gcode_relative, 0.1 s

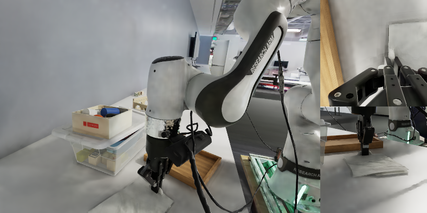R 445 248 18, 1 0 -100, 43 90 0, 8. Camera 363 617 368, 23 -93 -30, -96 -26 8

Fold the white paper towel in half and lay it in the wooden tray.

G91 G1 X-0.7 Y-1.5 Z10.5 A0.0 B0.0 C0.0 S0.0
